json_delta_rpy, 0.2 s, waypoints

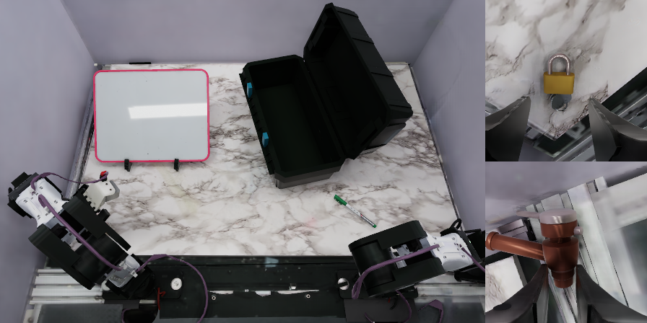R 21 -546 33, -18 -68 -71, -94 32 -7, 26. L 147 449 59, 24 -28 -93, -75 -67 1, 59. Camera -157 43 956, 48 0 -88, 0 -100 0

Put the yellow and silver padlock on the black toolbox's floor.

{"right": {"position": {"x": 10.2, "y": 19.1, "z": 37.4}, "rotation": {"roll": 0.0, "pitch": -0.3, "yaw": 5.3}, "grip": 0.00}, "left": {"position": {"x": 2.8, "y": -0.2, "z": -16.2}, "rotation": {"roll": 0.0, "pitch": 0.1, "yaw": -2.0}, "grip": 0.63}}
